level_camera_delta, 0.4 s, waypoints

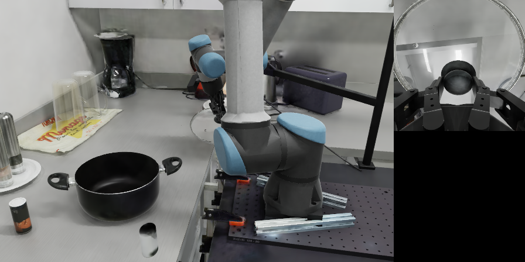R 93 469 1248, 30 94 16, 22 -23 95, 43. Camera 622, 0 40 92, 100 0 0

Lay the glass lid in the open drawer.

R542522518502501499460
